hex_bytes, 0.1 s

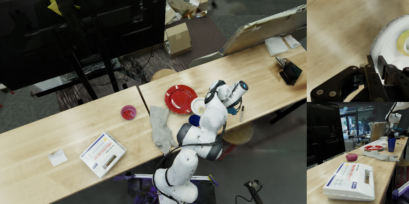R 418 1329 616, -29 96 4, -94 -29 16, 14. Camera 1422, -1 90 45, 100 1 0

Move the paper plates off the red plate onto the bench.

8507348117F57F3802FFC
